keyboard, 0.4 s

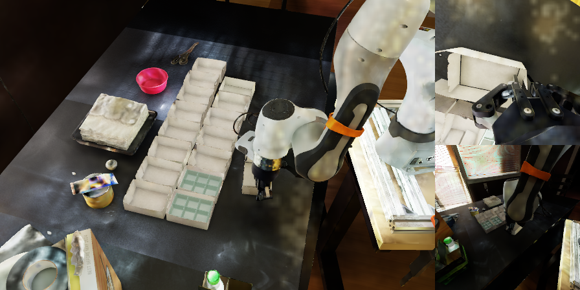R 125 895 580, -2 100 0, 11 1 -99, 21. Camera 916, 0 76 65, 100 0 0

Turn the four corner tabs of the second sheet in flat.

> a3 w7 e6 x21
